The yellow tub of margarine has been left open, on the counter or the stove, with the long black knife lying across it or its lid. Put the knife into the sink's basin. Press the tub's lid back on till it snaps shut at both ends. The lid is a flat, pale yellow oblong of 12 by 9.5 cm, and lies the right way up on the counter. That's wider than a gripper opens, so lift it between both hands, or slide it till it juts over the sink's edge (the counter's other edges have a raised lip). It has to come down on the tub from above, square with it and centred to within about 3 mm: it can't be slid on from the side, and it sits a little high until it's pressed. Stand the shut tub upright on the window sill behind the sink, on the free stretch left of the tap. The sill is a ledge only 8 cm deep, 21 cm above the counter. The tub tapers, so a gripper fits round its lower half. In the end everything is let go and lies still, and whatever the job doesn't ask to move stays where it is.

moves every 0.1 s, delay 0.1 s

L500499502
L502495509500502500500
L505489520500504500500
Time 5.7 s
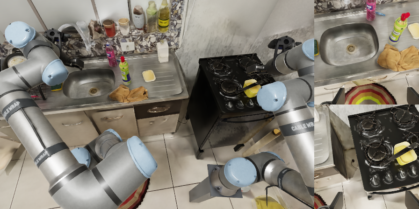C557 R615642383503586551600501492088 L402646395500588547600501497088

L510481535501507501500
L516475551501510501500
L525471569502514501500
L537470586502516501500
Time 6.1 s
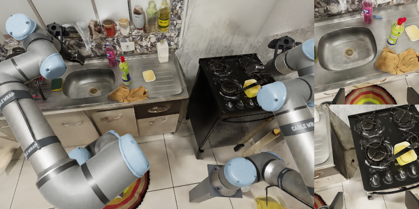C557 R615642383503586551600501492088 L404642404503588547600502491088

L554472603503519501500
L575477618503521501500
L564484595503517500500
L585491602503518500500
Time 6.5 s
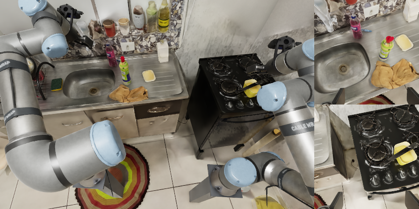C557 R615642383503586551600501492088 L415635429510587548597503476088

L610500608503520500500
L594502586503516500500
L625512593503519499500
L598511566502514499500
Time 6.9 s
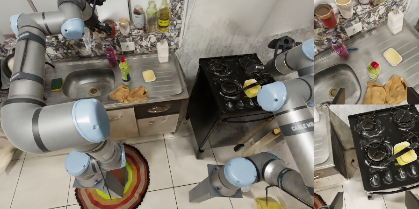C557 R615642383503586551600501492088 L434635450516586548593503463088

L633522572503517499500
L605519552502513499500
L646531556503516498500
L616526540502512499500
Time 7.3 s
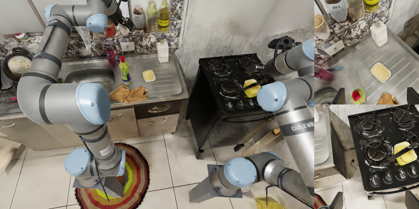C557 R615642383503586551600501492088 L460639468523585547587504452088

L660540539503516498500
L626533527502512498500
L596525517502509499500
L633539510502513498500
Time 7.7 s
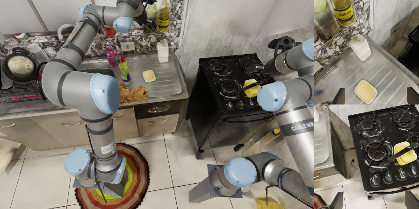C557 R615642383503586551600501492088 L496647479530584546581503441088

L604531506502510498500
L658552495502515497500
L627543493502512498500
L598533492501509498500
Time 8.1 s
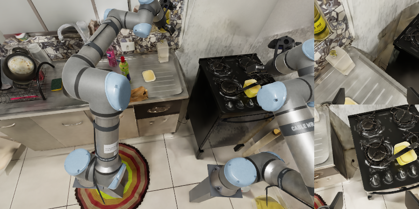C557 R615642383503586551600501492088 L520655482535583544576503435088

L632549477501511498500
L603538479501509498500
L650560458502513497500
L620549463501511498500
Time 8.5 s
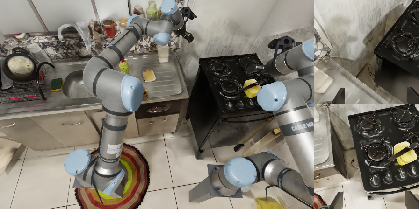C557 R615642383503586551600501492088 L552666478540581542569503428088

L591537470501508498500
L617552449501510498500
L590541459501508498500
L625560432501511497500
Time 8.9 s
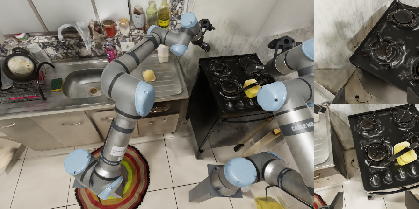C557 R615642383503586551600501492088 L580678470545580539563502422088

L598548444501509498500
L619562421501511497500
L590548437500509498500
L603558419500511497500
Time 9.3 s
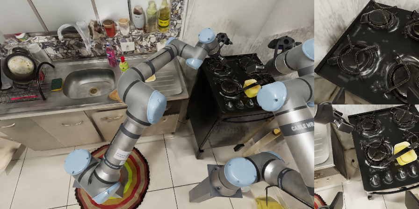C557 R615642383503586551600501492088 L603689458549579536557502418088

L577545437500508498500
L583552424500509497500
L581553419500509497500
L563542434500507498500
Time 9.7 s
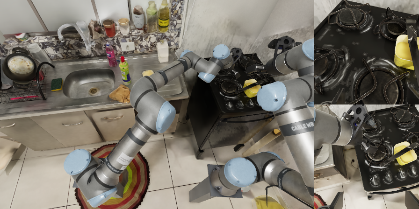C557 R615642383503586551600501492088 L624701441553578532551501414088

L557539437500506498500
L542530451500505499500
L529521466500503499500
L518513478
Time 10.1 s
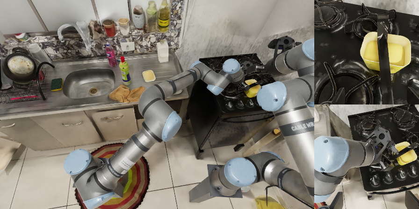C557 R615642383503586551600501492088 L639711427556577529546500411088

L510507488
L505504494
L502502497
L501501498
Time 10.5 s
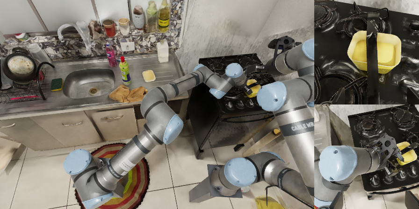C557 R615642383503586551600501492088 L642713423557577529545500411088

hold
hold
hold
hold
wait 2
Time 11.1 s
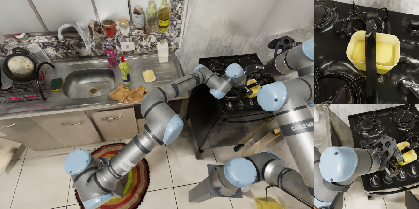C557 R615642383503586551600501492088 L643713423557577528545500411088

hold
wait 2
L501502502500500500476
L503505504500500500476
L504508505500500500476
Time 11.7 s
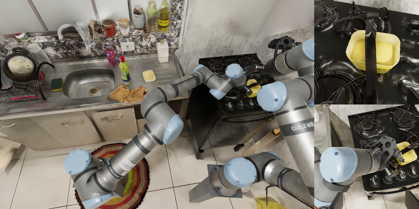C557 R615642383503586551600501492088 L643713423557577528545500411088

L504510505
L503511505500500500463
L503510504500500500478
L503510504500500500481
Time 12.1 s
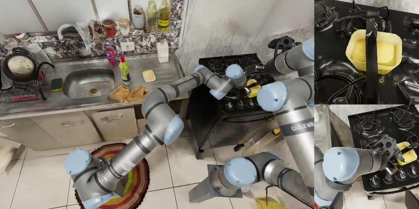C557 R615642383503586551600501492088 L644715423557577528545500411063

L503509504500500500481
L503508503500500500488
L502508503
L502507503
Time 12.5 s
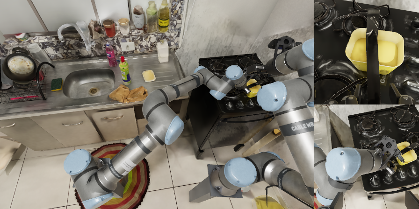C557 R615642383503586551600501492088 L644718424557577528545500411044

L502507503
L501505502
L501505502
L501505502
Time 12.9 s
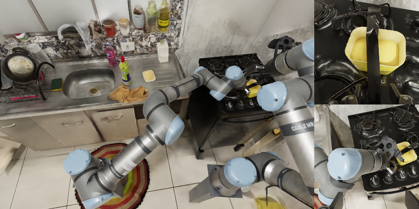C557 R615642383503586551600501492088 L645719425557577528545500411044

L501505502
L501505502
L501505502
L501504502
